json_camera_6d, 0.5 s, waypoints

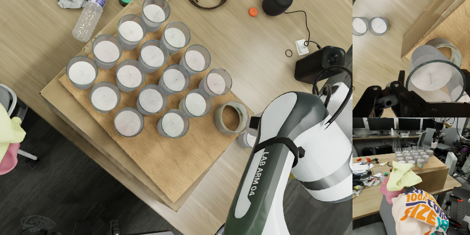R 216 16 791, -28 0 96, -96 -3 -28, 69. Camera 1114, 26 -12 -96
{"arm": {"position": [0.216, 0.016, 0.791], "rotation": [-0.033, 0.999, -0.005, -0.961, -0.033, -0.276], "gripper": 0.069}}

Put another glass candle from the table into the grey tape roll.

{"arm": {"position": [0.172, -0.012, 0.791], "rotation": [-0.047, 0.999, -0.028, -0.966, -0.052, -0.253], "gripper": 0.028}}
